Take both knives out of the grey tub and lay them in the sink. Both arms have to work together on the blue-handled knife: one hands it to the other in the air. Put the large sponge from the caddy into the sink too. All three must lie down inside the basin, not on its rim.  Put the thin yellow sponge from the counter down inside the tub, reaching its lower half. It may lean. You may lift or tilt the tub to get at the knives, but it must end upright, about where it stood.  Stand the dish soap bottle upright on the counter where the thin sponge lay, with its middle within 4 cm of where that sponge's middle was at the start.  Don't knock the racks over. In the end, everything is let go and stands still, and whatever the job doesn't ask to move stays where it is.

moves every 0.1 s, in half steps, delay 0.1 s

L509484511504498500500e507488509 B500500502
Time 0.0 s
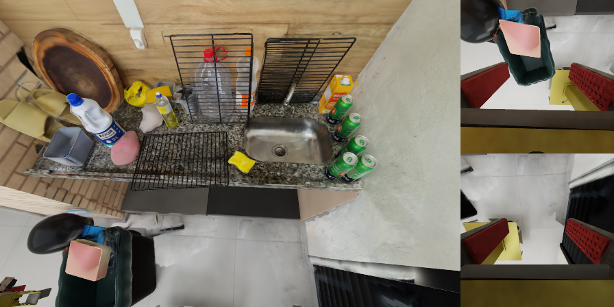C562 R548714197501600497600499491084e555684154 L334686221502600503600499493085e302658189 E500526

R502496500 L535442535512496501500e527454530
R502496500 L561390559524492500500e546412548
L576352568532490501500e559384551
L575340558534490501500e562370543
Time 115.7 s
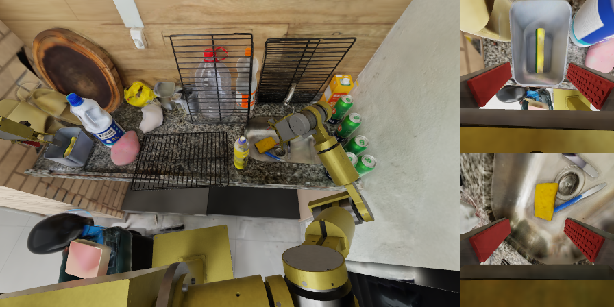C562 R545687372478591534545540420081e589636277 L313656345499598520600501502081e290616273 E500526

hold
hold
hold
hold
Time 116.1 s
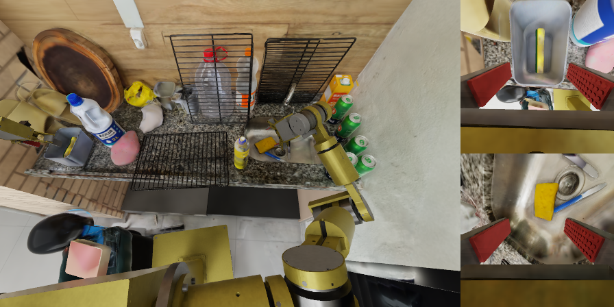C562 R545687372478591534545540420081e589636277 L313656345499598520600501502081e290616273 E500526

hold
hold
hold
hold
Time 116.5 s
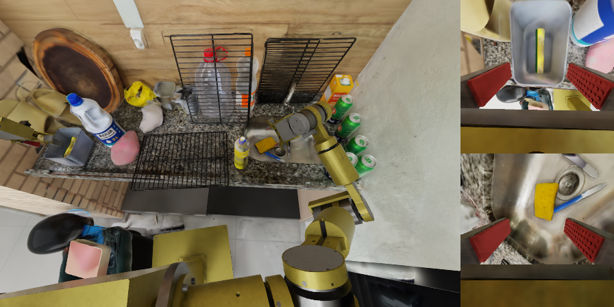C562 R545687372478591534545540420081e589636277 L313656345499598520600501502081e290616273 E500526

done
